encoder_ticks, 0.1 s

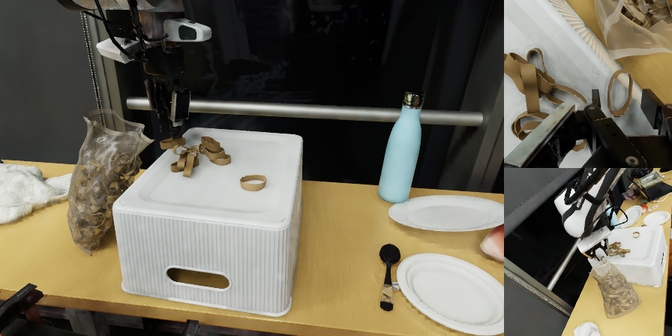R joints 5 33 2 -95 -2 127 44, 672 77 198, -3 0 -100, 58 81 -2, 45. Camera 88 -268 443, 86 25 -45, 29 -96 1
2108,2428,2066,969,2026,3495,2545,45

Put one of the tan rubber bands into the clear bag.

2104,2441,2069,956,2026,3540,2531,45
